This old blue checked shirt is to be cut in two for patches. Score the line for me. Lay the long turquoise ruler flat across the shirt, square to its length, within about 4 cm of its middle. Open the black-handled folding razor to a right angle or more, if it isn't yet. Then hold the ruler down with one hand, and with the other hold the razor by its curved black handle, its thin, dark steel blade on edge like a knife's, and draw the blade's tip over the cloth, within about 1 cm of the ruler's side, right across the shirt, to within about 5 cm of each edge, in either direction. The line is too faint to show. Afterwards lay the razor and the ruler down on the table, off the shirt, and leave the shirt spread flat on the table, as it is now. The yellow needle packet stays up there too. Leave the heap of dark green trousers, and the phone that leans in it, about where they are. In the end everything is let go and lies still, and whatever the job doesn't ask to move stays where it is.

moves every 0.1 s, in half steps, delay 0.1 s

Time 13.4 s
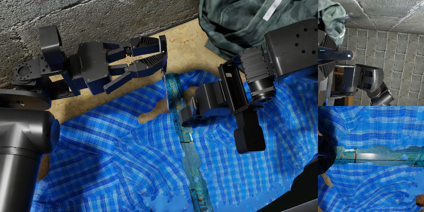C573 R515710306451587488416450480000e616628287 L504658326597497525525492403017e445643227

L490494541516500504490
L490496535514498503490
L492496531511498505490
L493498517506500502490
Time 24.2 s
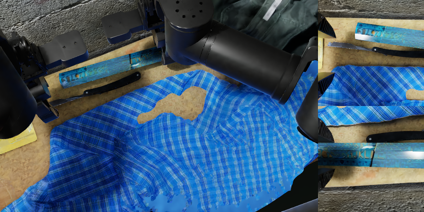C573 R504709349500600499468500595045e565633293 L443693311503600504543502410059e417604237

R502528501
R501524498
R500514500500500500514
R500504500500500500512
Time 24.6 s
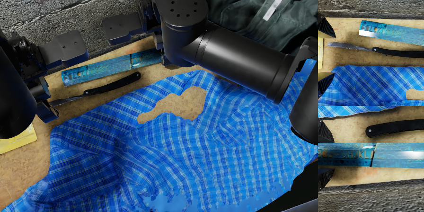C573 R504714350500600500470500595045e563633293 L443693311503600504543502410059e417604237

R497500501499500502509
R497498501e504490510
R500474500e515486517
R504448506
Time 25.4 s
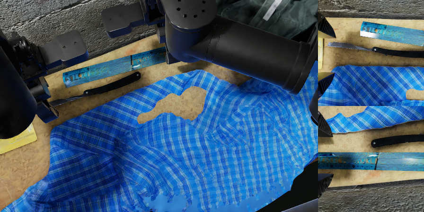C573 R506700347501600500471500596064e570630297 L443693311503600504543502410059e417604237

R502480490e516480519
R500492500
hold
hold
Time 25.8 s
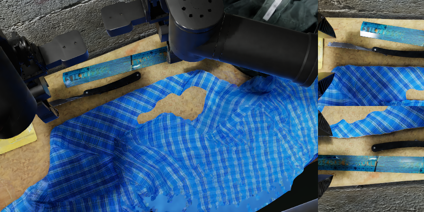C573 R506695345500600500470500595066e574628299 L443693311503600504543502410059e417604237

hold
hold
hold
hold
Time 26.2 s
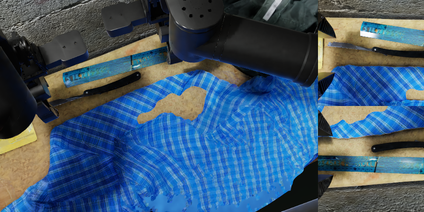C573 R506696345500600500470500595066e574628299 L443693311503600504543502410059e417604237

hold
hold
hold
hold
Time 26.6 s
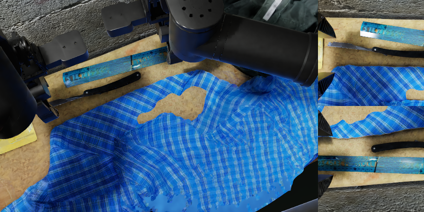C573 R506696345500600500470500595066e574628299 L443693311503600504543502410059e417604237

hold
hold
hold
hold
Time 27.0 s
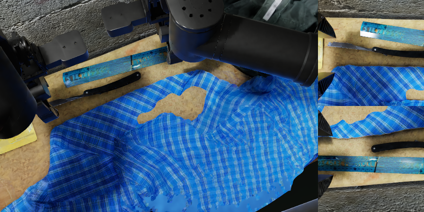C573 R506696345500600500470500595066e574628299 L443693311503600504543502410059e417604237

hold
hold
hold
hold
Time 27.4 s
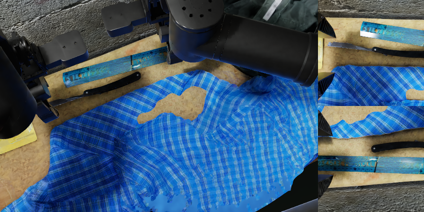C573 R506696345500600500470500595066e574628299 L443693311503600504543502410059e417604237

done
